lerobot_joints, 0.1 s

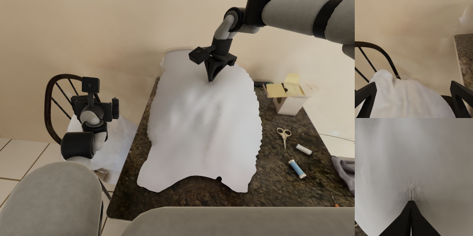R joints -80 19 -68 -56 4 -10 -83, 586 -55 225, -10 14 -99, 80 60 0, 0. L joints 24 19 21 -143 10 40 -6, 537 327 172, 96 13 -23, 9 -98 -17, 89. Torso joints 680. Base. Camera 65 62 560, 70 0 -71, 0 -100 0
{"right_j1.pos": -79.9, "right_j2.pos": 19.0, "right_j3.pos": -67.9, "right_j4.pos": -56.4, "right_j5.pos": 4.0, "right_j6.pos": -10.5, "right_j7.pos": -82.9, "right_grip.pos": 0, "left_j1.pos": 24.0, "left_j2.pos": 19.4, "left_j3.pos": 20.7, "left_j4.pos": -142.8, "left_j5.pos": 9.8, "left_j6.pos": 40.2, "left_j7.pos": -5.9, "left_grip.pos": 99, "t1.pos": 680.0, "forward.pos": 0.0, "left.pos": 0.0, "turn_left.pos": 0.0}

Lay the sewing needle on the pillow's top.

{"right_j1.pos": -79.9, "right_j2.pos": 19.0, "right_j3.pos": -68.1, "right_j4.pos": -56.3, "right_j5.pos": 4.0, "right_j6.pos": -10.5, "right_j7.pos": -82.4, "right_grip.pos": 0, "left_j1.pos": 24.0, "left_j2.pos": 19.4, "left_j3.pos": 20.7, "left_j4.pos": -142.8, "left_j5.pos": 9.8, "left_j6.pos": 40.2, "left_j7.pos": -5.9, "left_grip.pos": 99, "t1.pos": 680.0, "forward.pos": -0.1, "left.pos": -0.1, "turn_left.pos": 0.0}
